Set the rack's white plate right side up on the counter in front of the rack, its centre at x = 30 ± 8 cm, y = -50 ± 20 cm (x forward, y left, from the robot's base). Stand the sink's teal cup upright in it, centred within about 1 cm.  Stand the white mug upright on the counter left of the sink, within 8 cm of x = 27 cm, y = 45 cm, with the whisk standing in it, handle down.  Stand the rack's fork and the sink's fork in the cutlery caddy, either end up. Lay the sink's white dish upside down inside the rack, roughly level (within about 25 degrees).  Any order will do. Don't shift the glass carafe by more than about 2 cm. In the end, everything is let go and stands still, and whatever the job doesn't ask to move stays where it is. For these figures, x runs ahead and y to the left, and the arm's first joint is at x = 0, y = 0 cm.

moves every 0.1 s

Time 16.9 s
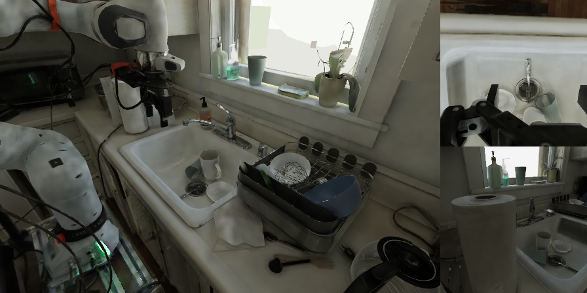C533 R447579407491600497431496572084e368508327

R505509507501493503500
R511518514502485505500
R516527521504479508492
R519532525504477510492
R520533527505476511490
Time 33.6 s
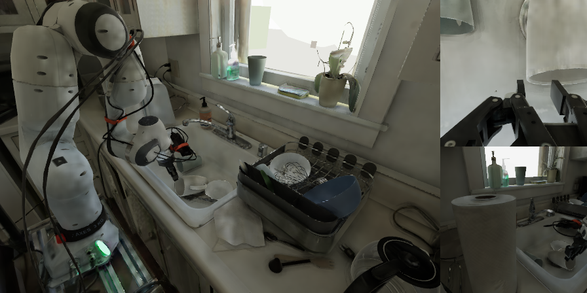C533 R446666443509596526552518416032e422508389

hold
hold
hold
R500506504500502500500
R501513508501502499500
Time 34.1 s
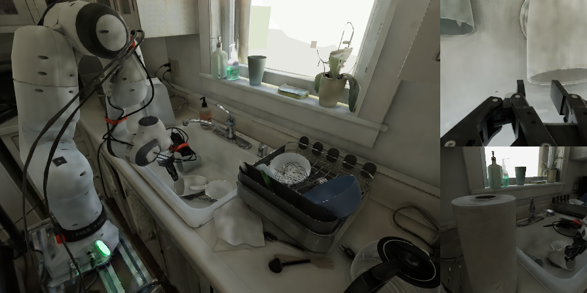C533 R446666443509596527551519416032e423509390

R502521510
R503527509500502498500
R504527507
R505524505
R506518504
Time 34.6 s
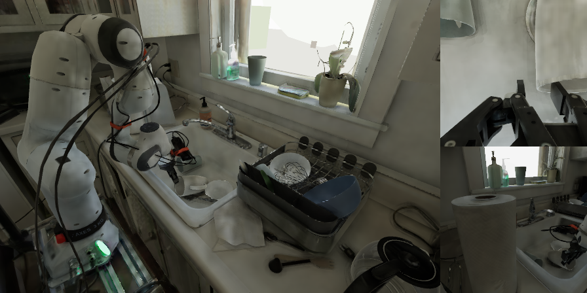C533 R445674446509596528550520416032e427515399

R507513502
R506507501
R505503499e492502508
R505501499
R503500499
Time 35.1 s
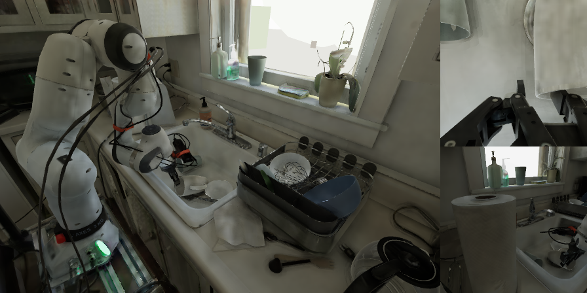C533 R447676447510596527550519415032e428518402

hold
hold
R501500499499501500468
R501500499500501500468
R501500499500500500472
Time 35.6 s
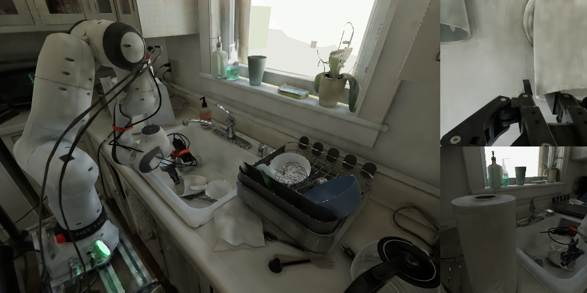C533 R447676447511596527550518415014e426517403

R501500499500500500481
R500499500500500500491
R500500499500500500492
R500500499500500500492
R500499499500500500492
R500499500
R500499500
R500499500
R500499500
R501494499499500501492
R501488499
R501482498
R501476498498500502492
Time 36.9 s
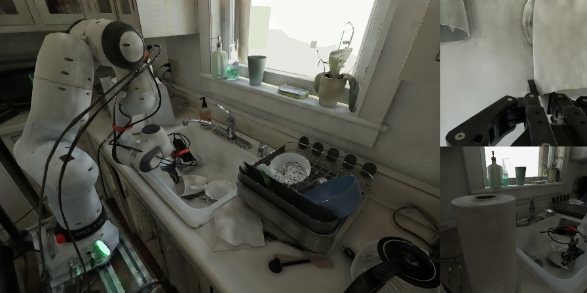C533 R447676447511596526549518415008e425516401

R496466498497500502492
R490457497497501502492
R484449496496501502493
R478444494496502501493
R477442492495502501494
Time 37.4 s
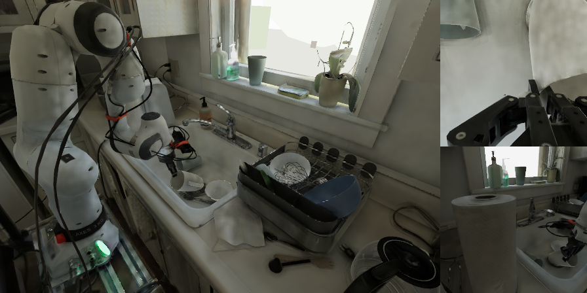C533 R444665447508597521548515413006e418507390

R476442491496503501494
R478443492496507502494
R482444491497510504494
R487451491498512505494
R490457492499514505494
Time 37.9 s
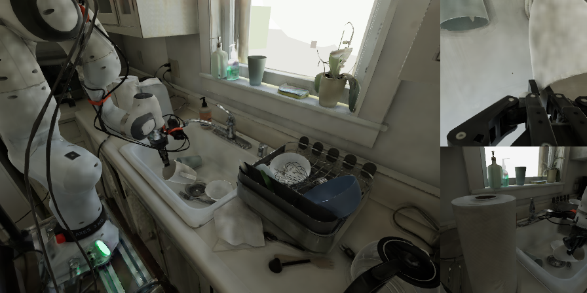C533 R438649447506599515538511408006e405499372

R492464493499516507494
R493468493500517508494
R494470495500519509494
R496470498501520510494
R496470501501522511494
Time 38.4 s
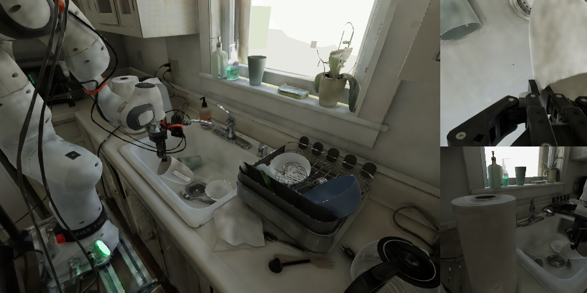C533 R438642444501599513518512402006e400497362

R497470503501522511494
R497470503501523512494
R497470504501523512494
R497475503501516509494
R497480503501509506494
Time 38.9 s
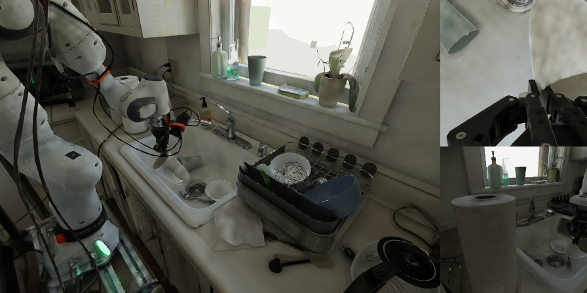C533 R438635444493599513488512402006e398497356

R497485503501504503494
R497488503501502503494
R497489503501501502494
R497489503
R498490502
